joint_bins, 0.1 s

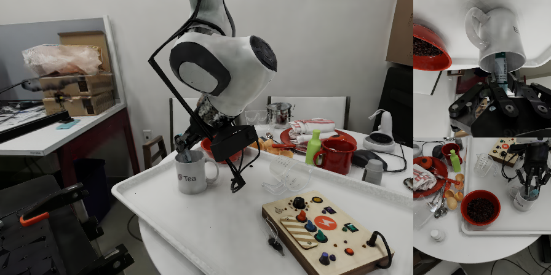R joints -31 39 29 -128 46 144 -143, 482 123 123, -6 69 -72, -100 -9 0, 23. Camera 155 -369 396, 59 71 -39, 75 -66 -7

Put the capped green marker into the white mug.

128 128 128 128 128 128 128 14
